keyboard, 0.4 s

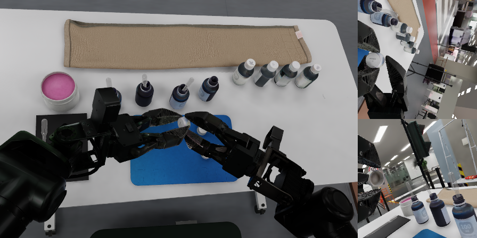R 136 652 261, -84 13 52, -9 92 -37, 38. L 128 651 258, 90 24 37, 43 -30 -85, 26. Camera 855, 17 91 38, 98 -18 0

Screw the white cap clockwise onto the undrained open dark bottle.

R> d33 f1 s10 i3 l4 z6 L> a8 r2 s4 x9
